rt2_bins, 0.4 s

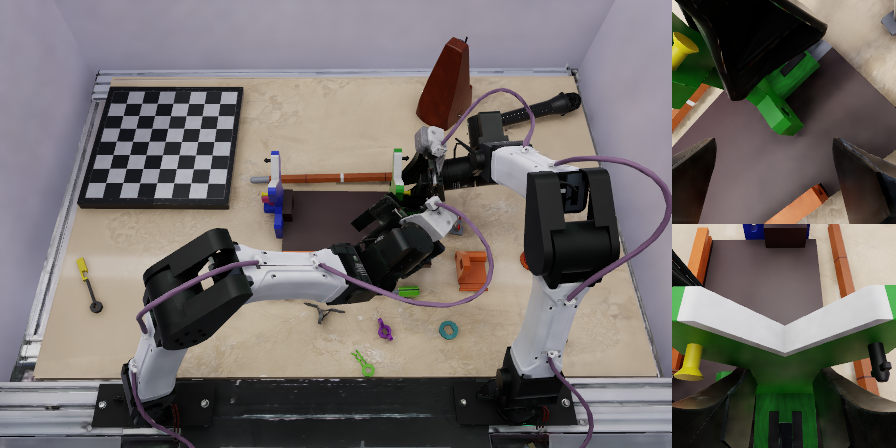R 371 -119 93, 2 97 -25, 100 -2 0, 40. L 301 -107 77, 83 -31 -47, -54 -70 -47, 86. Camera -165 -13 957, 48 1 -88, 0 -100 -1

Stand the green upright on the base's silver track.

0 128 128 128 128 128 128 174 128 128 128 128 128 128 1
